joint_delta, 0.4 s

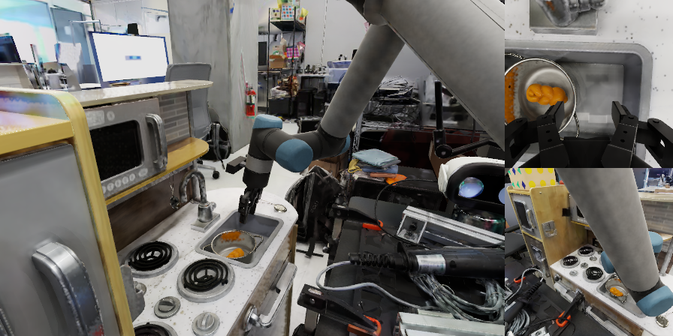R joints -213 -39 101 -159 -81 -37, 629 -208 44, 18 7 -98, 7 -100 -6, 56. Camera 291 439 482, 42 -83 -37, -89 -45 0

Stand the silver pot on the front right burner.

R521512487519506482499
